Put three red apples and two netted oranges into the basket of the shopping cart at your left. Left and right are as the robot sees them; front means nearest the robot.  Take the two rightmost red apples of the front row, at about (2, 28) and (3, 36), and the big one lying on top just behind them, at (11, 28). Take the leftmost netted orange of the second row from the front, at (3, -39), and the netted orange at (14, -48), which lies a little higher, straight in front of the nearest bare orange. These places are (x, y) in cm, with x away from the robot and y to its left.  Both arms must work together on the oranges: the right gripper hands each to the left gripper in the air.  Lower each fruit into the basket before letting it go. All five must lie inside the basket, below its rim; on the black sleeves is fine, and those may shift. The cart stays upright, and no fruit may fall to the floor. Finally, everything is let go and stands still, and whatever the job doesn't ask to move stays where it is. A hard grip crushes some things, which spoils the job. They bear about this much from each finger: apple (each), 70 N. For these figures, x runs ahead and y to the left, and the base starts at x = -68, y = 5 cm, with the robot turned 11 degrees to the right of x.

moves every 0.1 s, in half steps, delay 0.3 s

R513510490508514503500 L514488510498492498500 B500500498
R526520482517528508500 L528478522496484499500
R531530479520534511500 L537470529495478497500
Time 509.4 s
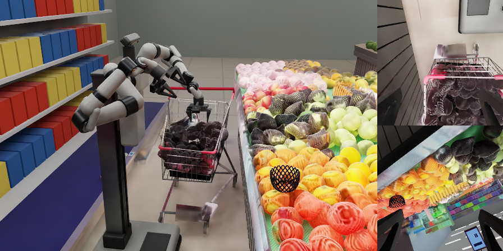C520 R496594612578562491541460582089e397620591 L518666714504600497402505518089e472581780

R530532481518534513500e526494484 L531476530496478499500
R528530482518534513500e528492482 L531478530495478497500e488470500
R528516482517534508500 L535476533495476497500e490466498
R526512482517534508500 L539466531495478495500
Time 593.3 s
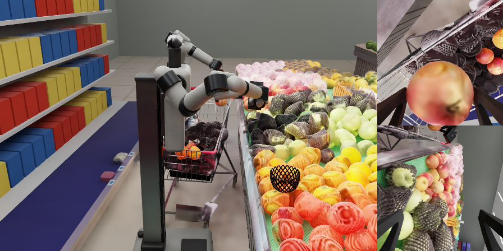C520 R585618681505528596506404528089e531580577 L553656791507597525425521437075e481559764

L448546519502508504490
L449544523502506504490
L447546525504506504490
L447546523504508504490
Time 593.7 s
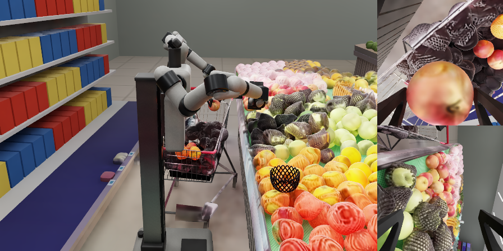C520 R585618681505528596506404528089e531580577 L542666793505597524421519442075e477560764

L445548521502508504490
L445546523502508504490
L443548523502506504490
L444548519502508504490
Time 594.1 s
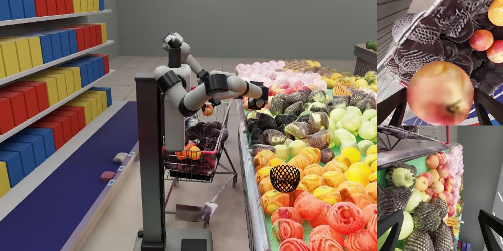C520 R585618681505528596506404528089e531580577 L532675797504597526417517447075e478560764

L446550517502508504490
L450550517500508504490
L448548517500508504490
L444550517502508506490
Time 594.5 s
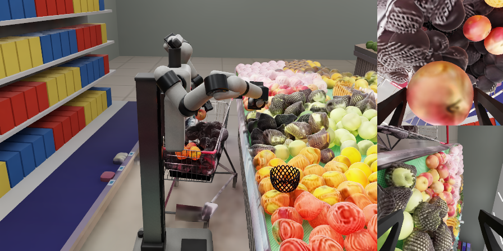C520 R585618681505528596506404528089e531580577 L521685801502596528414516451075e481562765

L444552515502508506490
L446552515500506504490
L448554513500506504490
L446556513500506506490
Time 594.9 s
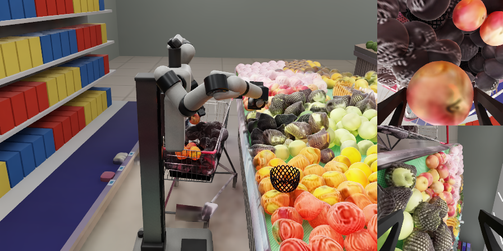C520 R585618681505528596506404528089e531580577 L510694806501596530411514457075e488567767

L448558511500506504490
L454562509500504504490
L458568509500504504490
L468570505
